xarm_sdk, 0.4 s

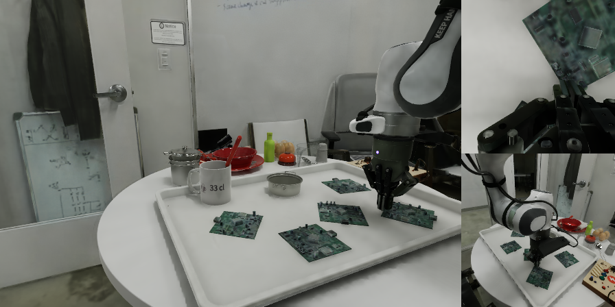R 454 -87 29, 0 0 -100, -98 18 0, 2. Camera 129 497 305, 84 -47 -25, -49 -87 -2
arm.set_servo_cartesian([454.1, -87.0, 29.2, 179.8, -0.1, -100.1])
arm.set_gripper_position(23)

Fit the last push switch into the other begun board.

arm.set_servo_cartesian([456.7, -87.0, 28.5, 179.8, -0.3, -100.0])
arm.set_gripper_position(0)
